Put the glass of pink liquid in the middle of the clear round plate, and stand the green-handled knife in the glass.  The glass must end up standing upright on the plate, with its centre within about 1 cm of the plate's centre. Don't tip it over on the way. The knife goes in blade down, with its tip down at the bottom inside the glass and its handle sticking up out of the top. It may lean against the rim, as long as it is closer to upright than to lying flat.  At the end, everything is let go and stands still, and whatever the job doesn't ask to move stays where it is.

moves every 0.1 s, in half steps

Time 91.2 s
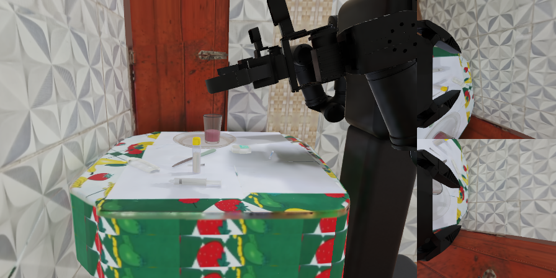C514 R505503494403524491491501600094e624535500 L497508383407528522523499597095e615536363

L500504512498506500500
L503508523498510498500
L505520547495522495500
L505526565493530495500e490486440
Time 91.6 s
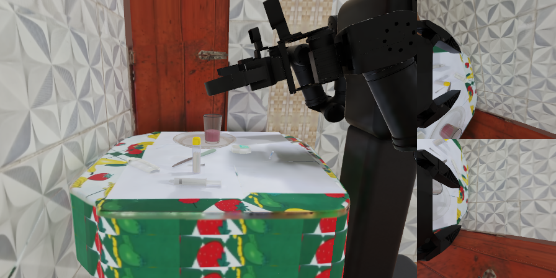C514 R505503494403524491491501600094e624535500 L498510390410531532534500594095e615536359

L502516541494520497500e491488450
L503518535495518495500
L504522557495526495500
L503518549494522497500
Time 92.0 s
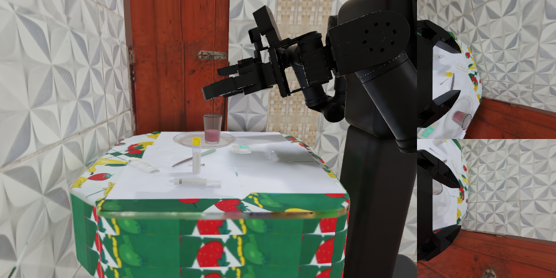C514 R505503494403524491491501600094e624535500 L499514399417535544548503588095e611533350

L505520549494524497500e476482454
L505522561493530495500e465476450
L502520543493520495500
L503516549494522497500
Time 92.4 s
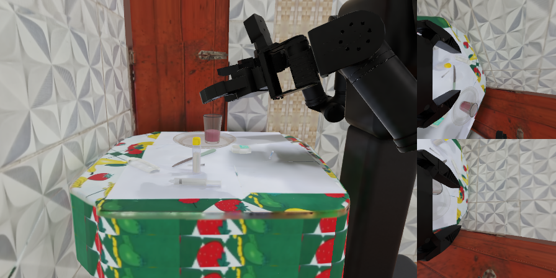C514 R505503494403524491491501600094e624535500 L500518410427539556563505578095e606530343

L507524564495530495500
L503520547495522495500
L503520549495522495500
L505524561493530495500
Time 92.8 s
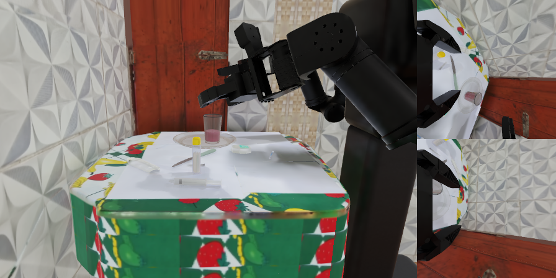C514 R505503494403524491491501600094e624535500 L502522421440544567576505565095e598526339

L503518547494524497500
L501518547494522497500
L506524559493528495500
L503518547492522497500
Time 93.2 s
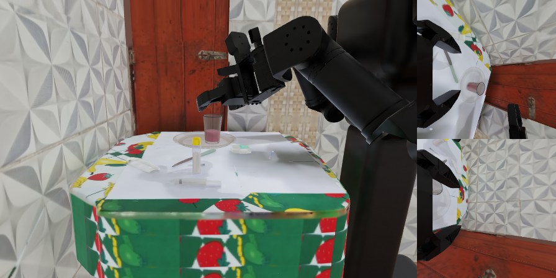C514 R505503494403524491491501600094e624535500 L503527432455548575587504549095e589522338

L501518547492522497500
L504524559493528495500
L502518545494522497500
L501518547494522497500
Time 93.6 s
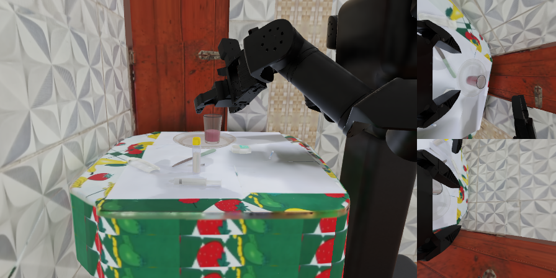C514 R505503494403524491491501600094e624535500 L504530441468552579593504536095e581518339

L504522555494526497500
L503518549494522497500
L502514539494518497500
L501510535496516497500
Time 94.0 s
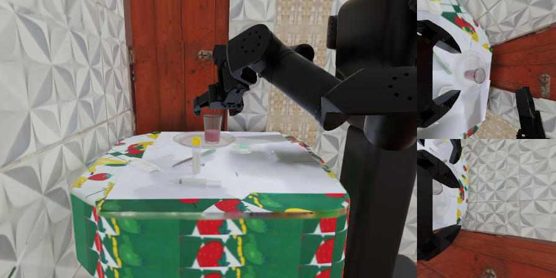C514 R505503494403524491491501600094e624535500 L505534451484556581598502519095e572515344

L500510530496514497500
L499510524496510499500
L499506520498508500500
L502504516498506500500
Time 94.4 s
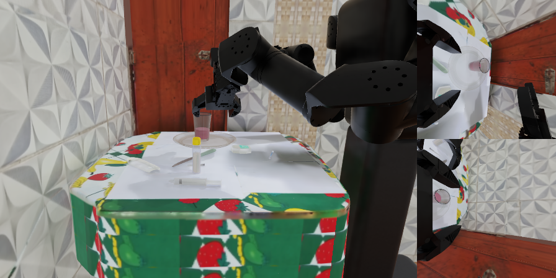C514 R505503494403524491491501600094e624535500 L505536456490558581599501512095e568513347

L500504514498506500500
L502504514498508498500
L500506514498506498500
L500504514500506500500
